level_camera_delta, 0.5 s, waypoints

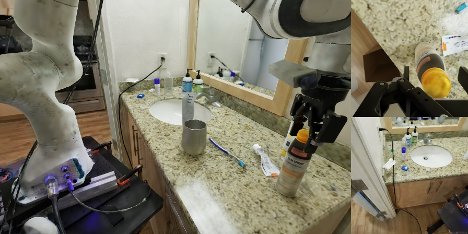R 305 228 348, -3 100 1, 17 0 99, 71. Camera 392, 1 43 90, 100 -2 0

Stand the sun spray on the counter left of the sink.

R507519499499500497460
